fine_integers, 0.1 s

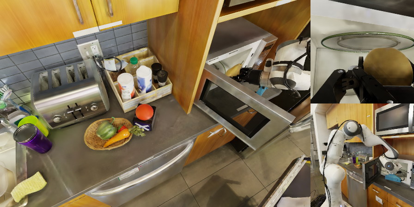R 597 -276 122, 88 11 -47, -12 99 1, 61. Camera 337 463 769, 46 -38 -81, -64 -77 0
59662,-27558,12238,-1188,20552,810,6134

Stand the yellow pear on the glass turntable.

64857,-26920,11265,-573,20063,510,2171
